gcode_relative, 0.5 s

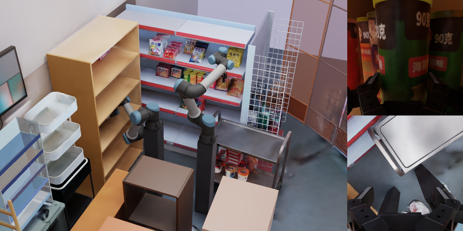R 330 -252 35, 1 1 -100, -65 -76 -1, 85. L 2 938 -523, -82 57 0, 57 82 0, 64. Camera -2856 -1071 2003, 75 30 -59, 37 -93 0

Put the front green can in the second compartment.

T2 G91 G1 X2.1 Y-2.0 Z1.8 A0.0 B0.0 C0.0 S56.0
